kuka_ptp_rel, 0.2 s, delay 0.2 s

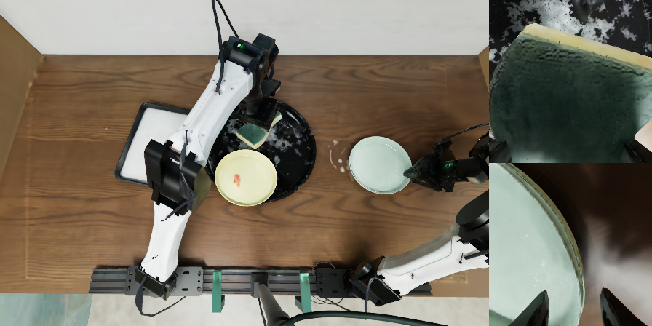R joints -44 118 79 -57 -18 -17, 289 -449 39, 14 30 -94, -42 -84 -33, 34. L joints -27 134 135 -89 12 -1, 393 7 164, -6 -20 -98, -43 -88 20, 54. Camera 64 37 789, 33 1 -94, 1 -100 -1

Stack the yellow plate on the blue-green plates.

R: PTP_REL {A1 0.24, A2 -2.27, A3 3.93, A4 -6.95, A5 0.18, A6 -0.08}
R: GRIP(34.8)
L: GRIP(13.1)
